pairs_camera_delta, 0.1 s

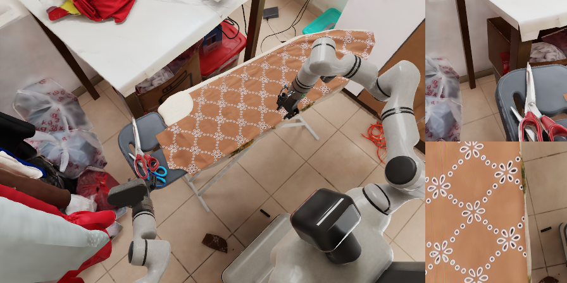R 250 -105 1050, -8 35 93, 54 80 -25, 33. L -231 122 957, -25 -40 88, 94 -32 13, 61. Camera 1034, 0 -37 -93

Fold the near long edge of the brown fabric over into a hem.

R: position x=+0 y=+0 z=+0 grip=+1 | L: position x=+3 y=+11 z=-10 rotation rx=+0.3 ry=-0.1 rz=-0.1 grip=+1
